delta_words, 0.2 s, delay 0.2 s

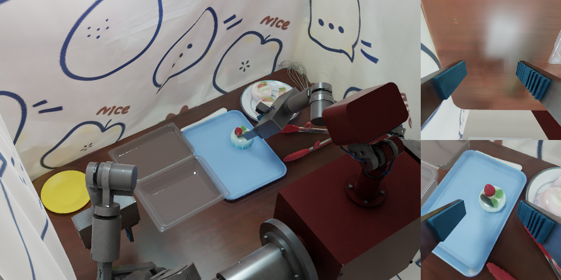R 133 1175 1029, -49 82 30, 53 1 85, 74. L -240 1185 644, 1 100 0, 84 -1 54, 74. Camera 1274, 0 77 64, 100 0 0

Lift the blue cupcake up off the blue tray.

R left 8 down 16 away 9 cw 1 open 1
